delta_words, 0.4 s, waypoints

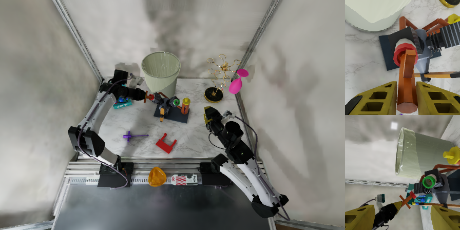R 184 622 391, -41 13 90, 21 98 -4, 54. L -157 689 542, 55 72 42, 82 -36 -45, 18. Camera 952, 2 86 51, 100 -2 0

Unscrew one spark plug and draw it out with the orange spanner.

R right 0 open 1 L left 1 up 1 near 1 tipnear 30 ccw 38 tipright 23 close 18
